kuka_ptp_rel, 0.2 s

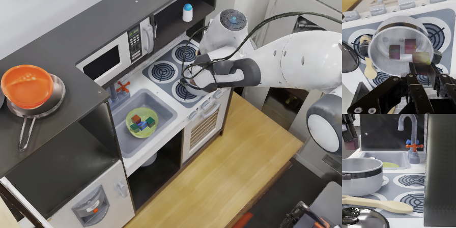R joints -6 33 -10 -102 8 156 -9, 726 -191 122, 35 -10 -93, 20 98 -3, 24. Camera 226 446 1031, 40 -40 -82, -71 -71 0

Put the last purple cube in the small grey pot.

PTP_REL {A1 -0.84, A2 0.51, A3 0.09, A4 1.22, A5 0.19, A6 -1.44, A7 -0.73}
GRIP(0.0)
